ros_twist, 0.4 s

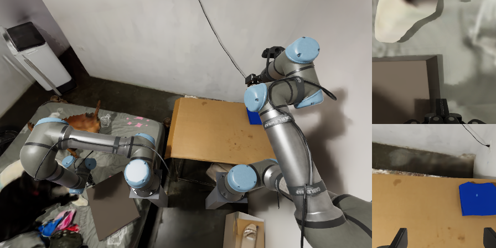R 375 -305 1322, 47 -2 -88, -1 -100 1, 88. L 50 728 553, -25 -14 -96, 84 46 -29, 0. Camera -200 15 1874, 53 1 -85, 4 -100 1

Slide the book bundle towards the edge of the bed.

right_twist: {linear: {x: 0.000, y: 0.000, z: 0.000}, angular: {x: 0.00, y: 0.00, z: 0.00}}
right_gripper: {position: 0.088}
left_twist: {linear: {x: 0.004, y: 0.009, z: -0.012}, angular: {x: 0.00, y: -0.01, z: 0.13}}
left_gripper: {position: 0.000}
